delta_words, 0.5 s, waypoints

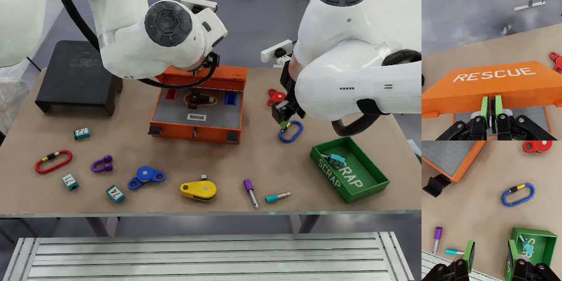R 207 547 558, 2 98 21, 86 -12 50, 46. L -31 488 690, 9 71 70, 99 0 -12, 7. Camera 713, 1 75 66, 100 -2 0

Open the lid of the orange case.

R right 0 close 1 L left 2 down 16 near 21 tipaway 0 open 24
